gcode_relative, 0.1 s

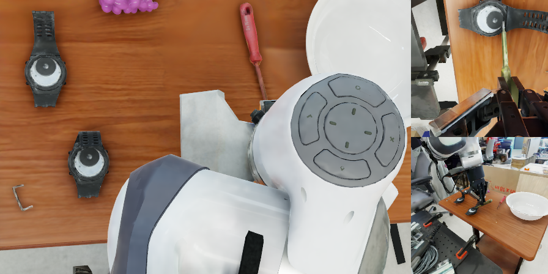R 486 -58 83, 0 -24 -97, 100 2 0, 12. Camera 445 198 719, 11 -27 -96, -3 -96 27

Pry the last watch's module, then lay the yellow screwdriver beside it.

G91 G1 X0.0 Y-8.4 Z5.4 A1.5 B0.0 C-0.1 S0.3
